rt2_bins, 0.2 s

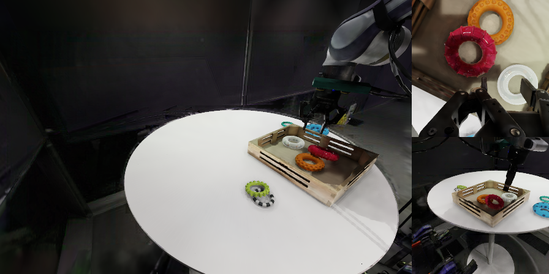R 559 -49 94, -5 24 -97, 85 52 9, 51. Camera 283 553 379, 77 -41 -49, -49 -87 -4

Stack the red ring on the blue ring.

0 124 135 118 131 128 129 108
